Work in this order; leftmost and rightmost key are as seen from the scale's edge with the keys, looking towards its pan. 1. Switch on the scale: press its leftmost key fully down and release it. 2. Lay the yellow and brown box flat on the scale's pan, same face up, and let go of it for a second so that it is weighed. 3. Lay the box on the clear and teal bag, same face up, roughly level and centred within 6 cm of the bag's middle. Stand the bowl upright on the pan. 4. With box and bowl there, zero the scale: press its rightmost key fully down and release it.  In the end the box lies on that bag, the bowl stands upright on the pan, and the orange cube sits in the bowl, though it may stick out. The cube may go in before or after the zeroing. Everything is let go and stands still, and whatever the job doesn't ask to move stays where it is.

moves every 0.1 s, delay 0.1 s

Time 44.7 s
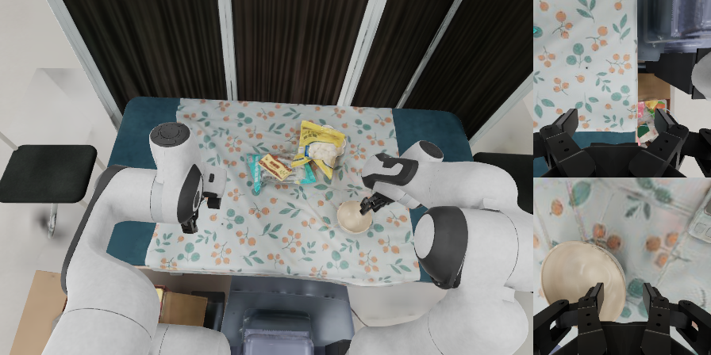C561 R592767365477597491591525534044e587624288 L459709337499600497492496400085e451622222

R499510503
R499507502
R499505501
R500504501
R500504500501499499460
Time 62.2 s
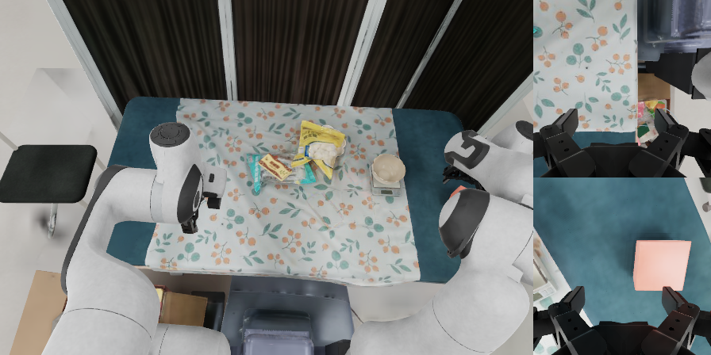C561 R667752378499600504586502449085e602632294 L459709337499600497492496400085e451622222

R526508495495505500500
R525508494496504500500
R519505494496503500500
R514507494497502500500
R509507495497501500500
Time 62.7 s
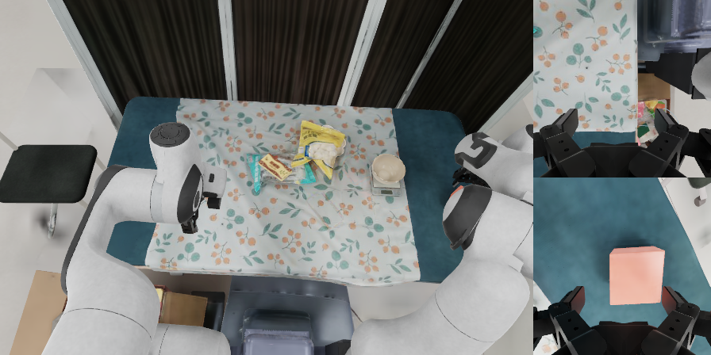C561 R675756377500600502584501446085e606636298 L459709337499600497492496400085e451622222

R506508496
R506507497
R506507497
R507507498
R507506498
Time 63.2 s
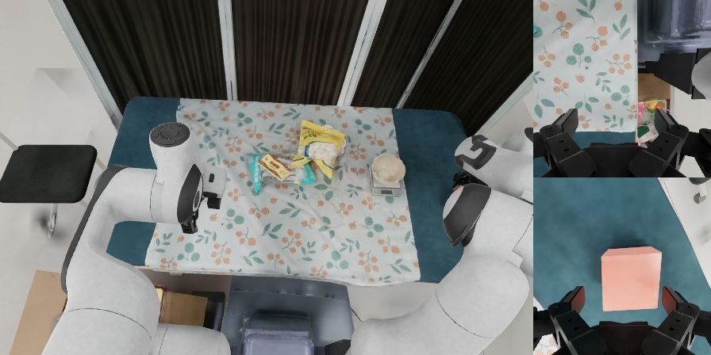C561 R676760377499600500584501446085e608638299 L459709337499600497492496400085e451622222

R507505499
R506503499
R505500500
R504498500
R504497501
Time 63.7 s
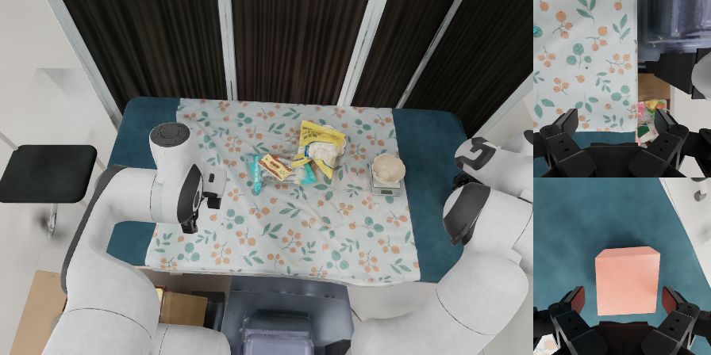C561 R676762376499600499584501446085e609639300 L459709337499600497492496400085e451622222

R504497501
R504497500
R503498500
R503499499
R502499499
hold
